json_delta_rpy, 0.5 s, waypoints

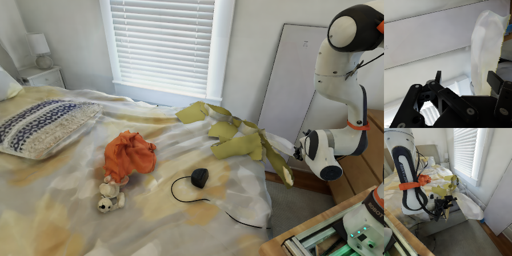R 443 -204 111, 77 -57 -29, -7 37 -93, 84. Camera -68 646 712, 75 -35 -56, -40 -91 4

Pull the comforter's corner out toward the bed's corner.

{"arm": {"position": {"x": 33.8, "y": -24.2, "z": -146.2}, "rotation": {"roll": -1.6, "pitch": -12.2, "yaw": 7.1}}}
